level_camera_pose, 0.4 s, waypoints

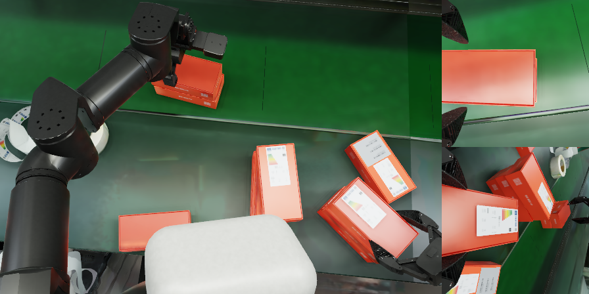R 366 961 94, -57 58 59, 72 0 69, 86. L -108 1004 519, 3 100 9, -27 10 -96, 91. Camera 1126, 0 96 28, 100 0 0
R592740273443558559572500569086 L473751380503600509473510404091

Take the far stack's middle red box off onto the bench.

R591742274443558559572500570092 L473757380502600509473509404092
